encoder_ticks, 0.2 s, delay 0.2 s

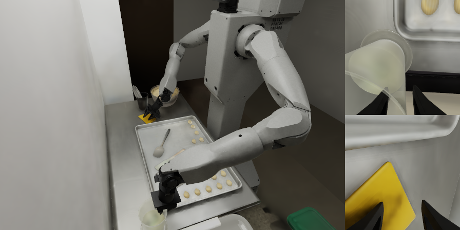R joints -35 -56 84 104 4 -48 1, 503 -229 29, 67 -1 -74, 74 -3 67, 45. L joints 44 65 -63 -74 -11 7 63, 592 533 115, 11 0 -99, -99 0 -11, 29. Camera 693 948 883, -26 -78 -58, -95 31 0
1644,1407,3002,3230,2091,1503,2056,45,2549,2789,1327,1208,1923,2122,2764,29

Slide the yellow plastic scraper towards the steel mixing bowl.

1696,1365,3011,3305,2087,1473,2008,45,2549,2789,1326,1208,1922,2122,2763,29
